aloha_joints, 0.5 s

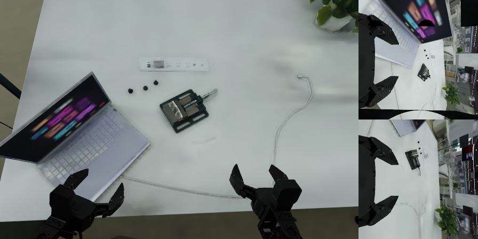R joints 2 -13 -9 -146 -34 82 -10, 482 -213 140, 80 17 -57, 19 -98 -3, 108. L joints 30 15 18 -161 33 72 4, 365 217 111, 78 -16 -60, -18 -98 3, 108. Camera 277 39 852, 39 0 -92, 18 -98 8
[0.530, 0.258, 0.309, -2.809, 0.568, 1.255, 0.072, 1.00, 0.037, -0.219, -0.153, -2.551, -0.587, 1.439, -0.171, 1.00]

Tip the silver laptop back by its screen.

[0.394, 0.130, 0.315, -2.862, 0.650, 1.401, 0.322, 0.43, -0.037, -0.423, -0.119, -2.537, -0.681, 1.551, -0.014, 0.65]
